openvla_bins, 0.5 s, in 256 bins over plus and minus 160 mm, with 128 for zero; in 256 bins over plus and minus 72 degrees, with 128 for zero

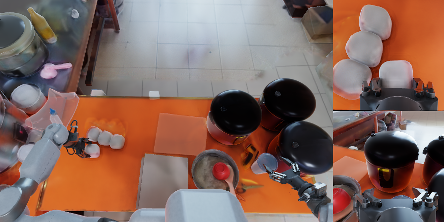R 485 229 971, -30 -43 85, 93 -34 16, 89. L -432 230 1224, 30 41 86, 4 90 -44, 67. Camera 1225, 0 -45 -89

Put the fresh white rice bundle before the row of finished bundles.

128 128 128 128 128 128 255 128 130 133 128 128 128 156
